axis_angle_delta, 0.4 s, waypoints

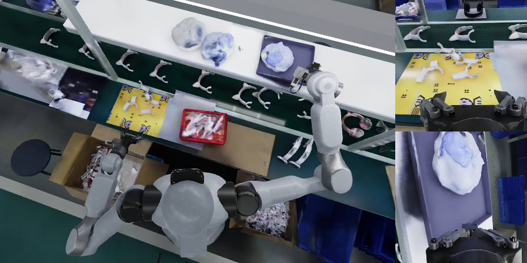R 580 -564 495, 72 -29 -63, 56 -29 77, 0. L 421 328 138, 79 -21 -57, -26 -97 0, 90. Camera 1 -21 1312, 32 -2 -95, -3 -100 1

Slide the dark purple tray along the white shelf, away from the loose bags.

right position: 2.7 -1.6 -0.4; rotation: -0.01 0.62 -0.78 5.7
